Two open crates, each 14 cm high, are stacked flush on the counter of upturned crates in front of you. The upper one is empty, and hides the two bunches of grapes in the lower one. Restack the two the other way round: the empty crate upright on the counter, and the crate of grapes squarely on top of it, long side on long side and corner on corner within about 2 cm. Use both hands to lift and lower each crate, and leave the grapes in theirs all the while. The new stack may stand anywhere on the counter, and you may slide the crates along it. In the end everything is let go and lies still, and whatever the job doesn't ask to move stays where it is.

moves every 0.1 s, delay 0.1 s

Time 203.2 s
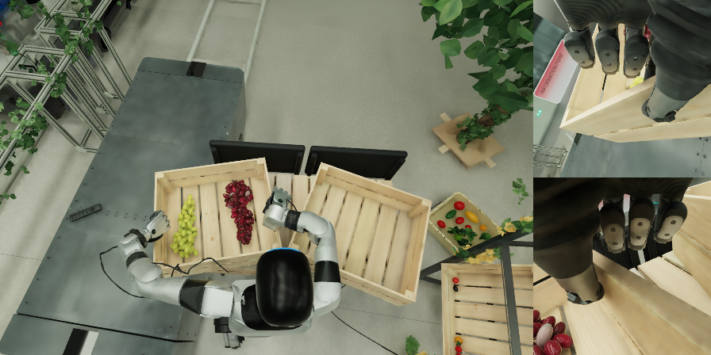C562 R509755369463587532455514412025e543710322 L407757342463584539582509557012e430705286

R494425516508500501490 L489422519509498504490
R497429510505500501490 L491426513506498504490
R498433507504500501490 L493431508505497503490
R498432507504500501490 L492430506505497503490
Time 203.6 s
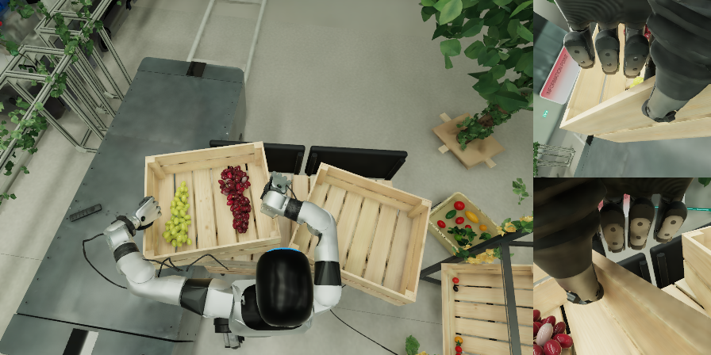C562 R508733372463586535455517412025e541697322 L405734346463583542581508558012e429694286

R497431507504500501490 L492430506505498503490
R497451505504500501490 L492450505505498503490
R497473504504500502490 L491472501505497504490
R498489502503500501490 L492490499503497504490
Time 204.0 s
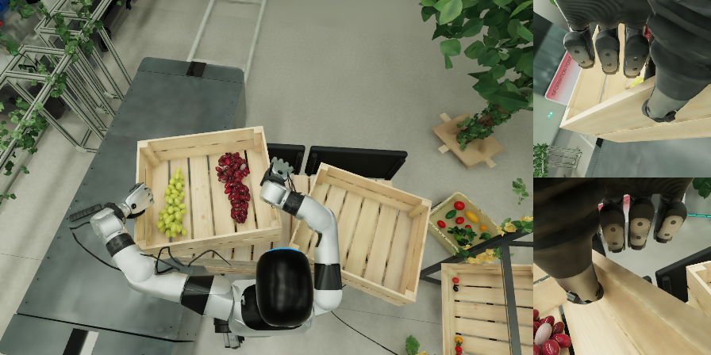C562 R507719373464586536455518412025e539687320 L405720347463583542581507558012e431688287

R498488503504500502490 L493487503505498504490
R499483506506501503490 L493482507507499505490
R498483505506501503490 L493482507507499505490
R499484505506500502490 L493484505506498504490
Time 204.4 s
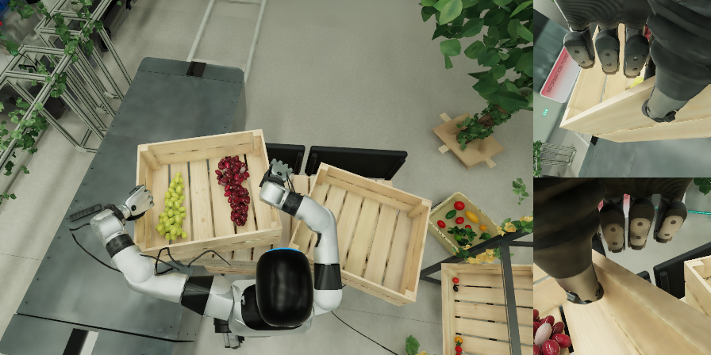C562 R507720373464587534455516412025e538687320 L405720347462583541581508558012e431688287

R499484504506500502490 L494485505506498504490
R499484504506500502490 L494485505506499504490
R499484505505501502490 L494485505506499504490
R498484505505501502490 L493485505506498504490
